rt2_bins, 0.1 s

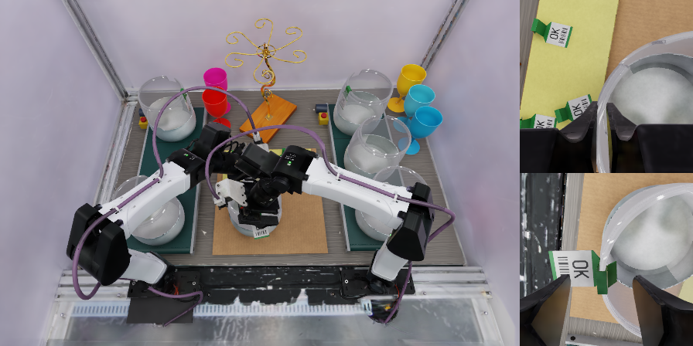R 138 31 191, -12 46 -88, 99 17 -4, 60. L 279 43 170, 25 -75 -61, -97 -19 -17, 8. Camera -169 8 955, 49 2 -87, -1 -100 -2

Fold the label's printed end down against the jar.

0 126 130 122 124 130 132 82 128 128 128 128 128 128 255
